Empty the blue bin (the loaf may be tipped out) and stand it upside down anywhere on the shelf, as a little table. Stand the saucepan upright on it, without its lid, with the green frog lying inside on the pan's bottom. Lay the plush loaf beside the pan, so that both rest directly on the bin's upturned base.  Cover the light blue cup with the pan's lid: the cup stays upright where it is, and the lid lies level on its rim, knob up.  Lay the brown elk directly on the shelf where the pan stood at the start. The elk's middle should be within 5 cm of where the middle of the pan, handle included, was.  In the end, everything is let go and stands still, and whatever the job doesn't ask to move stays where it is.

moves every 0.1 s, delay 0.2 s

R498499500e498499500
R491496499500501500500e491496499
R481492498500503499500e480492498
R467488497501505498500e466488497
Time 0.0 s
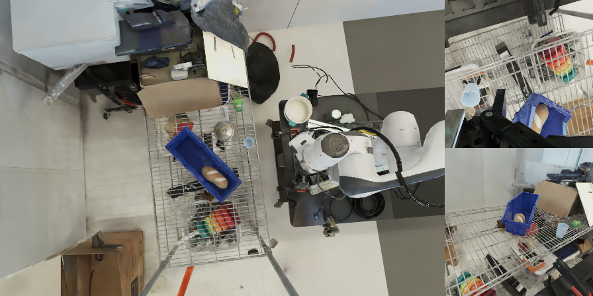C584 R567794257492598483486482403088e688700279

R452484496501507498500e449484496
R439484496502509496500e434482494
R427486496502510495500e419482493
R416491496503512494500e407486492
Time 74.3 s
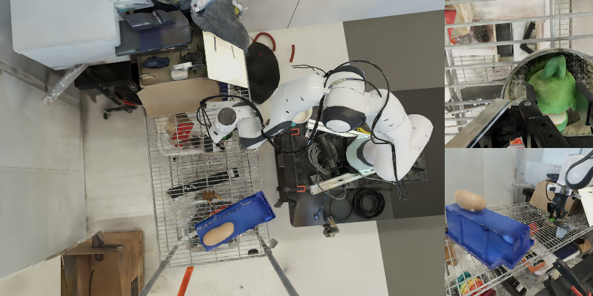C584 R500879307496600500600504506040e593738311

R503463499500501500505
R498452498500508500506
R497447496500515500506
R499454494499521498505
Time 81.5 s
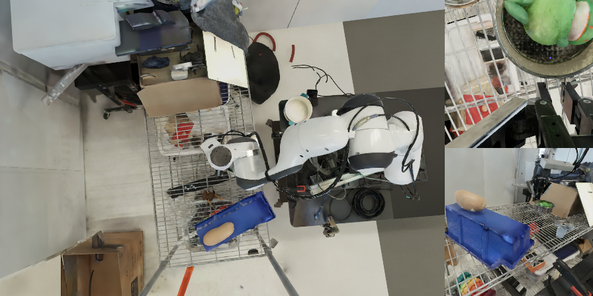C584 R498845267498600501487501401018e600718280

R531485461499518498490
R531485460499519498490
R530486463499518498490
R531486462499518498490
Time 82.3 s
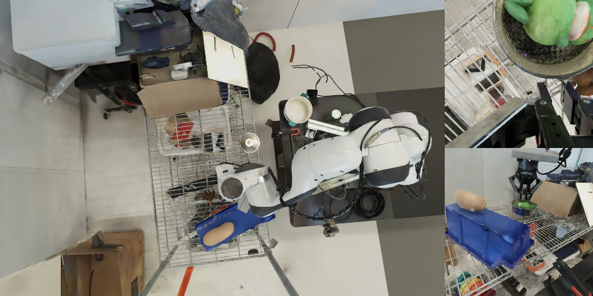C584 R507840240498600501452500412018e605713271

R530486465500518497490
R529493470500516497490
R527500477500513497490
R525504484500511496490
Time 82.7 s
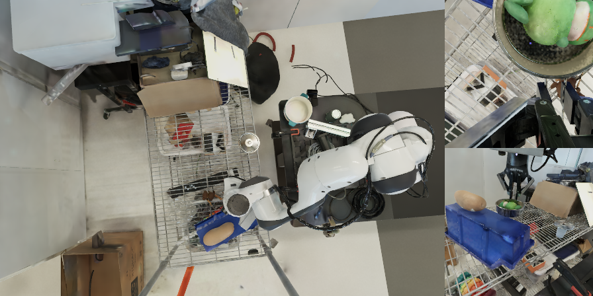C584 R511838227497600500437498422018e607712266

R521505491500508497490
R516507497500505497490
R513509500500503498490
R511510502
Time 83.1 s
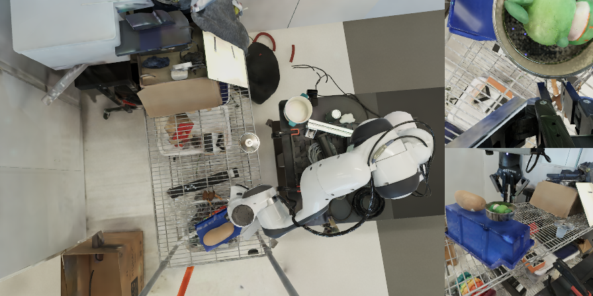C584 R515840221498600501430499429018e608712263

R510511502
R509511502
R509511501
R508510501
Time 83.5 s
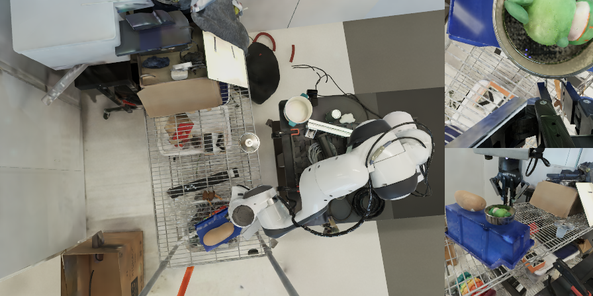C584 R515842221499600501428500431018e607712263

R508506501
R508503502
R508502502
R508502502
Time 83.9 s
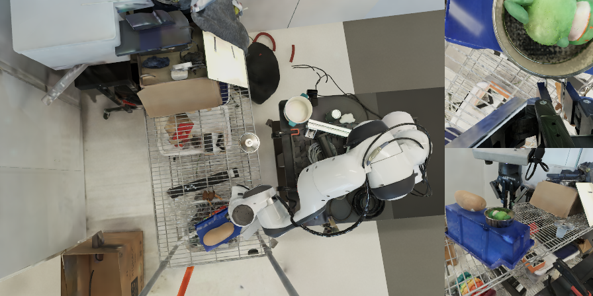C584 R515845221499600501428500431018e606713263

R508502502
R508502502
R508502502
R508502502
R508501501
R508501501
R507501501
R505501501
R503500500
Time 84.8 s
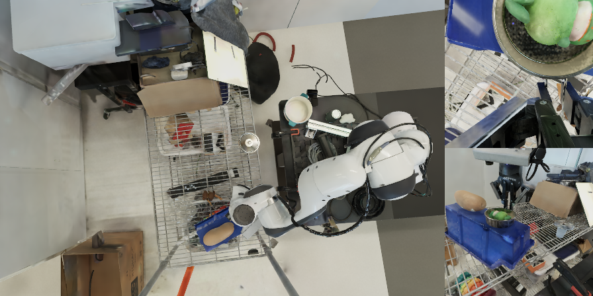C584 R517845221499600501428500431018e606713263

hold
hold
hold
hold
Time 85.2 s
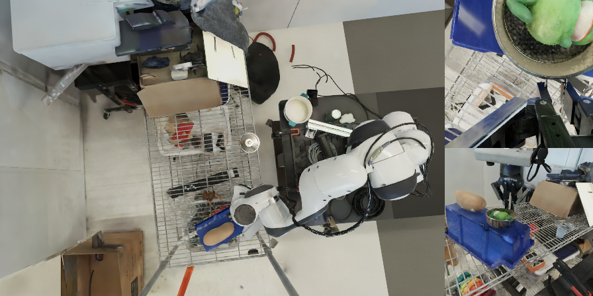C584 R518845221500600501428500430018e607713263

R500500499499500499524
R500500499499500499524
R499482501499500499524
R496462502499499500515
R487461514499495499537
